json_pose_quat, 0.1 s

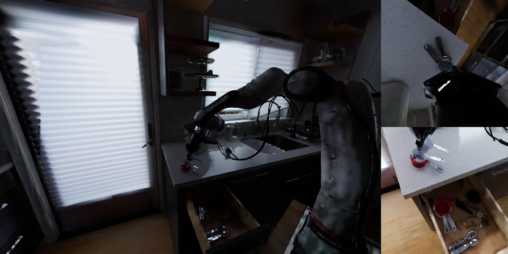R 635 166 115, 17 38 -91, -17 92 35, 4. Camera 36 606 525, 77 -58 -27, -60 -80 1
{"arm": {"position": [0.635, 0.166, 0.115], "rotation": [0.099, -0.068, 0.975, 0.188], "gripper": 0.004}}

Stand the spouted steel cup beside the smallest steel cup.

{"arm": {"position": [0.634, 0.166, 0.117], "rotation": [0.097, -0.072, 0.975, 0.189], "gripper": 0.000}}
